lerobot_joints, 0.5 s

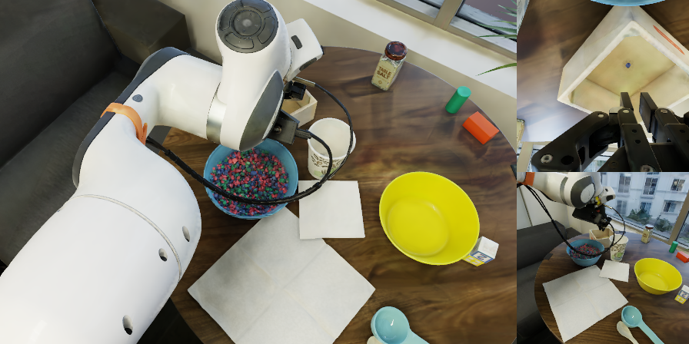R joints 8 26 11 -89 -4 142 -4, 755 241 105, 40 18 -90, -38 93 1, 15. Camera 353 -57 742, 35 29 -89, 65 -76 1
{"j1.pos": 7.9, "j2.pos": 26.2, "j3.pos": 11.1, "j4.pos": -89.2, "j5.pos": -4.0, "j6.pos": 141.8, "j7.pos": -3.8, "grip.pos": 17}

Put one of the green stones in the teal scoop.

{"j1.pos": -7.4, "j2.pos": 8.8, "j3.pos": 23.8, "j4.pos": -118.0, "j5.pos": 23.4, "j6.pos": 156.5, "j7.pos": -44.2, "grip.pos": 18}
